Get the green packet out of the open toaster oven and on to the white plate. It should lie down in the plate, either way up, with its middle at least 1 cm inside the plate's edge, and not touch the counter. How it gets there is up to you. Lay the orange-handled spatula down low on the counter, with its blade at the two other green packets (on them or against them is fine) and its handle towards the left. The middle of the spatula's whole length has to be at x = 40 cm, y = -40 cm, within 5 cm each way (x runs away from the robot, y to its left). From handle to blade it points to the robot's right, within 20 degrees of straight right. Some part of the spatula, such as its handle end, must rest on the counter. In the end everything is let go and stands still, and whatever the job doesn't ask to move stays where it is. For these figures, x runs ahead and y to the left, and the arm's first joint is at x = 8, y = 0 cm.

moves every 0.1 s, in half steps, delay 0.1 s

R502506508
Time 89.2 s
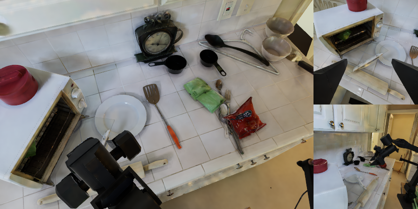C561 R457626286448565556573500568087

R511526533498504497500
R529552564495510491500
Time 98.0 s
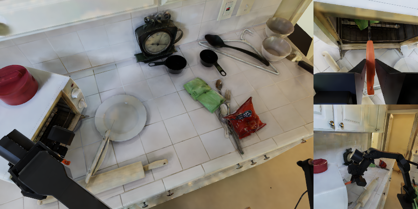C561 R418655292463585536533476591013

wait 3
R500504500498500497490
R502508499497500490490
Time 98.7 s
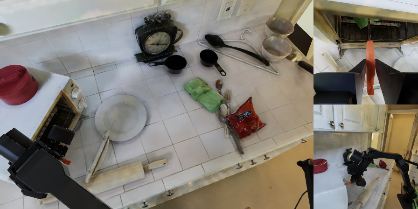C561 R418655292466587535533476591013

R514506501496500493490
R525508500
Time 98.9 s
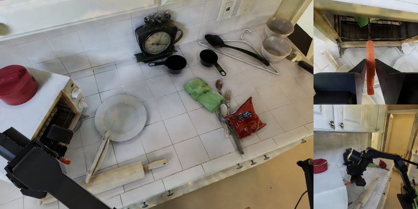C561 R419656292469589534532476592013

R521508500
R521506500
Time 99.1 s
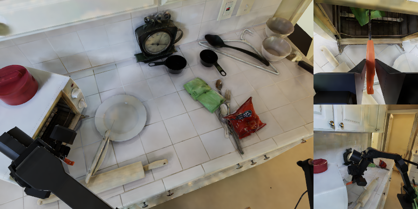C561 R421656292470589534532476592013

R522502499
R524504498
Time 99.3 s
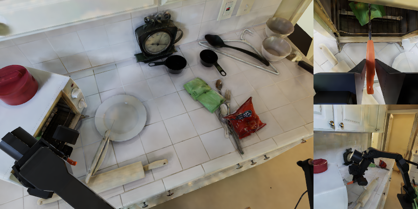C561 R423657292470589534532476592013

R523504501
R523504501
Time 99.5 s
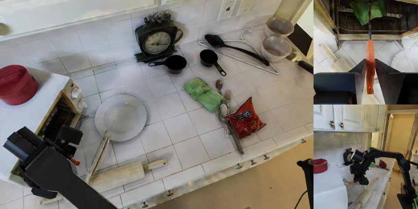C561 R426657292470589533532476592013

R520502498
R515504498
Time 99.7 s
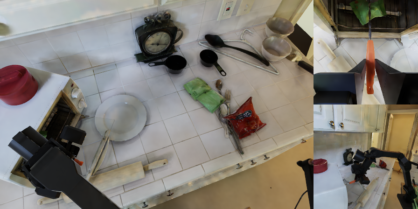C561 R428657292470589533532476592013

R512502500
R511488499
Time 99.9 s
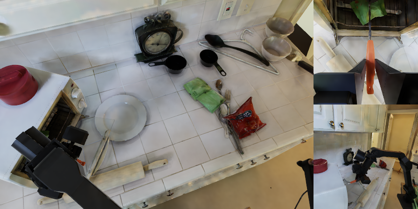C561 R429657292470589534532476592013

R514472497
R516468496
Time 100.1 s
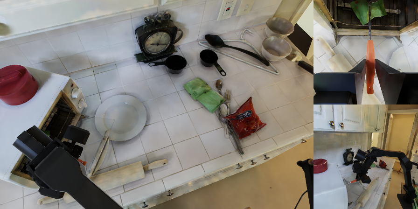C561 R430656292470589533532477592013

R514472497
R508482498
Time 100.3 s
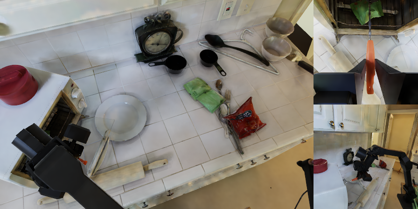C561 R432652291470589534532476592013

R502494499
hold
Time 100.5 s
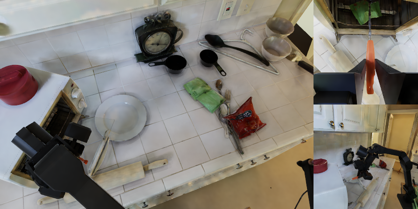C561 R433651291470589534532476592013

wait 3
R508498498
R532494491500504500490
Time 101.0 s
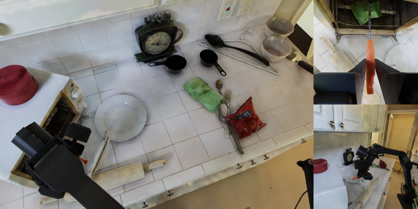C561 R433651291470589533532476592013

R566492483500508500490
R593490473501512502490
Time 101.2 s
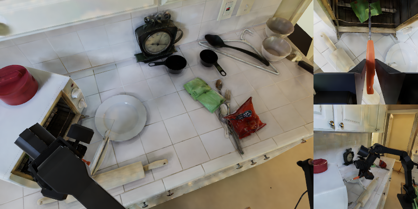C561 R435651290470590533532477592013

R608498464501514502490
R613508460500514500490
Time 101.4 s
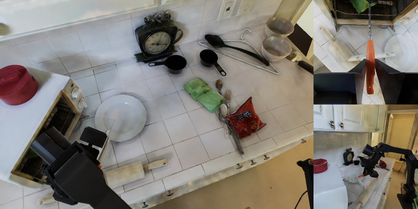C561 R447649287471589535537476590013

R610520454500514500490
R597526457500514500490
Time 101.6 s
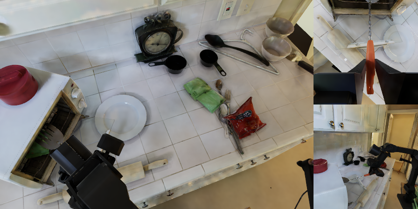C561 R458650282473589537541476588013

R574524465500512500490
R546518479500506500490
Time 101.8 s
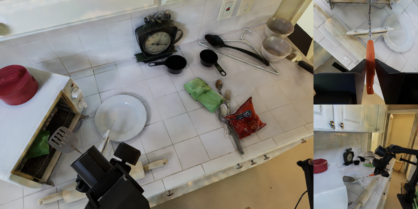C561 R467652278475589538545476586013

R518508492
R503502498
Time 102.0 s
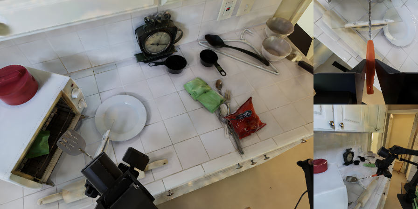C561 R471653276476589539547476585013

hold
hold
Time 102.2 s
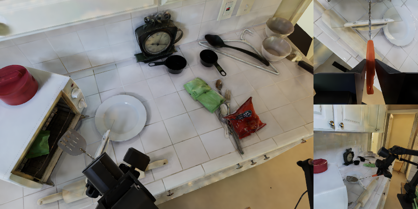C561 R471653276476589539547476585013

hold
R502500503500504500490
R505504518499514503490
R509512536498528505490
R517518555499542510490
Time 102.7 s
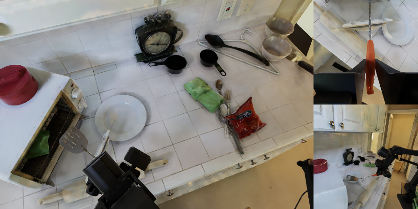C561 R472654278477589540552477582013

R528524569498554513490
R536528581499562514490
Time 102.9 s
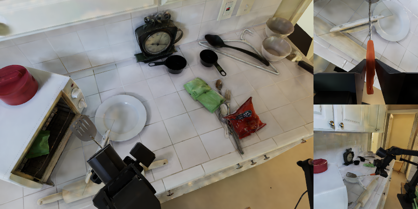C561 R474656284480588543565479573013

R546532586500570516490
R558536591502576520490
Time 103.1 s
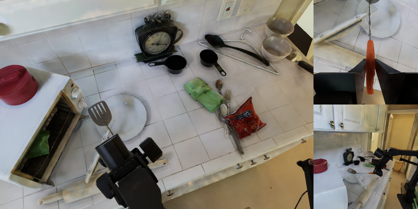C561 R478659292486587547581482556013

R572540591503578521490
R578540587506580522490
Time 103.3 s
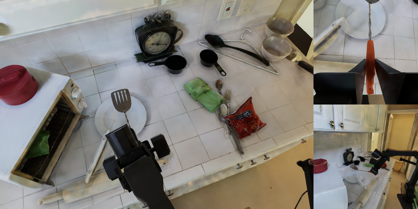C561 R485663301494586551594488532013

R586542580507578521490
R590540574510576522490
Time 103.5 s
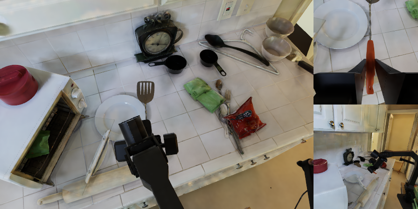C561 R493667309503585553600494504013

R590538562511572519490
R588536551510564517490
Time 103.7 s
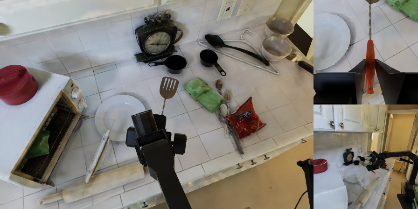C561 R500670314509583554599499485013

R580532540512556516490
R568528531510546513490
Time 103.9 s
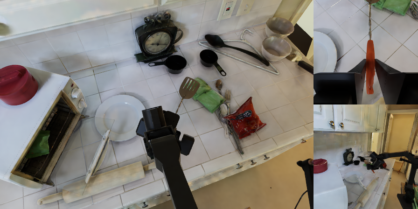C561 R510674320519582554590507457013

R550522520508536509490
R531514510503520505490
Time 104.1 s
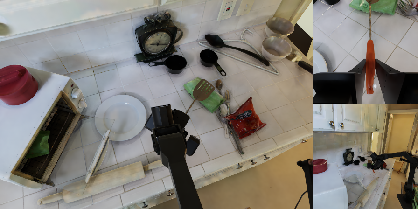C561 R517677323524581554582512444013

R514506504501508502490
hold
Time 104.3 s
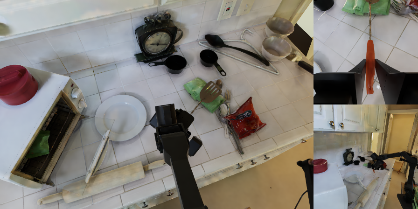C561 R519678323526580553579514440013

hold
hold
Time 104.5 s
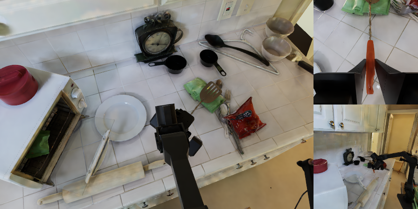C561 R519678323526580553578514440013

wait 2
R500520500
R498560501
R500570500
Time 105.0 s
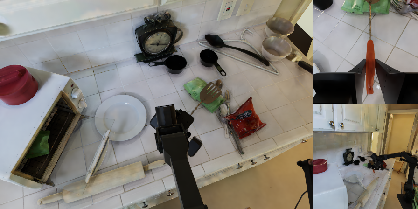C561 R519679323526580553578514440013

R501542497
R499510498
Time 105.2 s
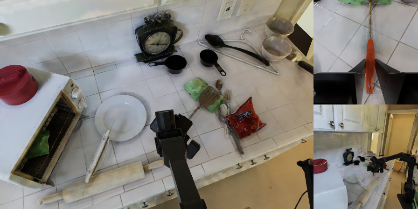C561 R519687323527580553579514440013

hold
hold
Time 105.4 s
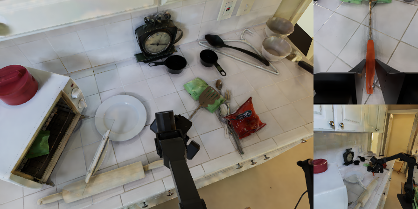C561 R519688323527580553579514440013

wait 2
R500500500500500500529
R503500501500500500529
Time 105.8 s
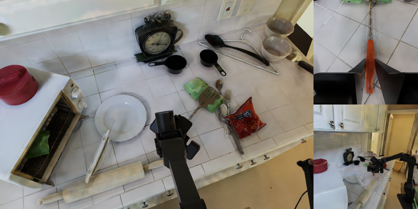C561 R519688323527580553579514440014

R500502500500500500526
hold
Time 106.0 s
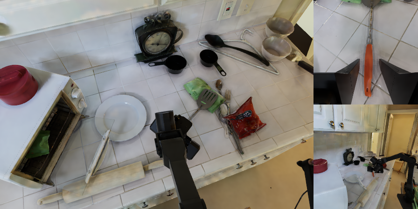C561 R519688323527580553579514440040

hold
hold
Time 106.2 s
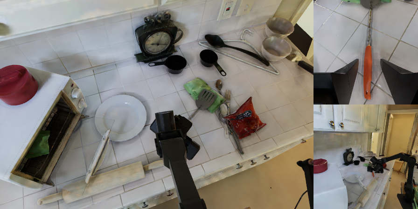C561 R519688323527580553578514440042

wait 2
R498486497
R499474494
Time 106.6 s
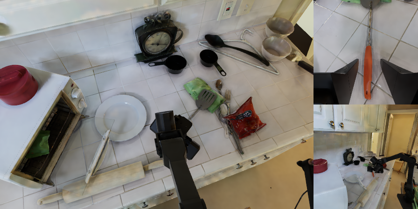C561 R519688323527580553578514440042

R495440487500500500513
R492416482500500500513
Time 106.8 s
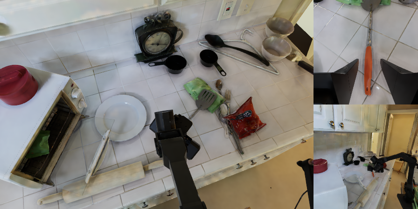C561 R519685322527580553579514440046

R488402479501500502525
R489402476500500500518
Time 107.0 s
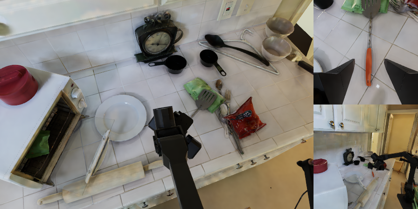C561 R518676321527580553578514440061

R492408477500500500521
R491416480500500500508
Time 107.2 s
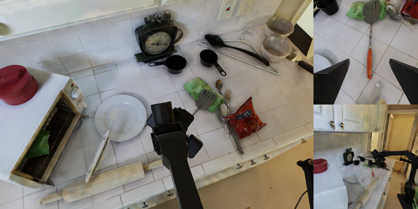C561 R517666319526580553579514440079

R492440486500500500506
R497462490
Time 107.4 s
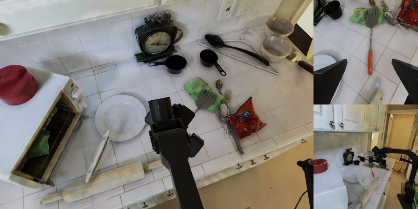C561 R516660317526580553579514440088

R500484496
R500496500
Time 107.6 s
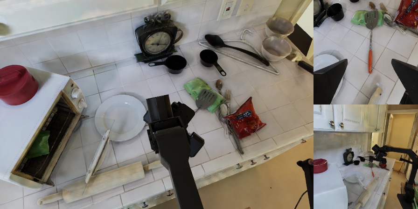C561 R515655316527580553579514440086

hold
hold
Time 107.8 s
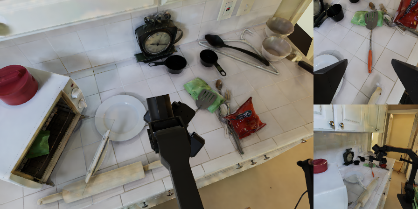C561 R516654316527580553578514440086

hold
R495502503501496502500
R479506512503490501500
R454510524504480503500
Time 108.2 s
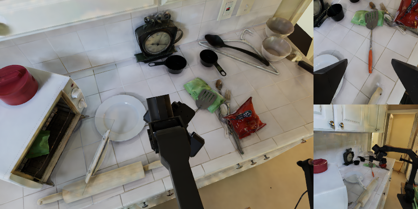C561 R515655317526580554579515441086

R427514534506468503500
R406520541508458507500
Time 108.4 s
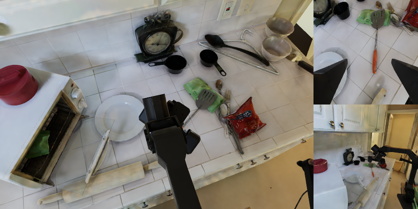C561 R512656319523579556582516445086

R387522543511450508500
R367520538515442506500
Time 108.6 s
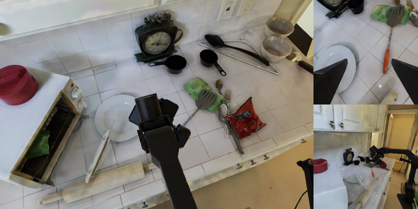C561 R503658323512579561588519457086

R354520529519436505500
R342516520522432506500
